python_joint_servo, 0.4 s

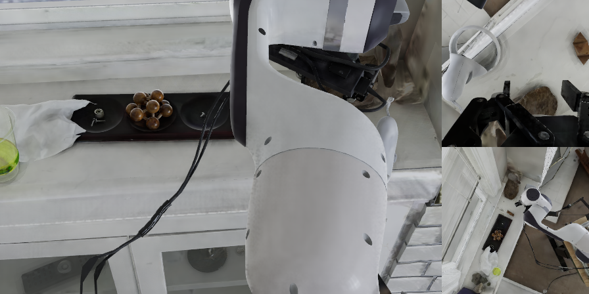R joints -35 28 -34 -64 15 98 22, 617 381 123, 14 4 -99, -6 100 3, 64. Camera -9 117 748, 52 40 -75, 61 -79 1
arm.servo_j([-0.606, 0.491, -0.596, -1.113, 0.254, 1.705, 0.390])
arm.gripper.move(0.064)

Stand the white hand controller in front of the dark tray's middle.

arm.servo_j([-0.585, 0.416, -0.664, -1.191, 0.194, 1.676, 0.525])
arm.gripper.move(0.079)
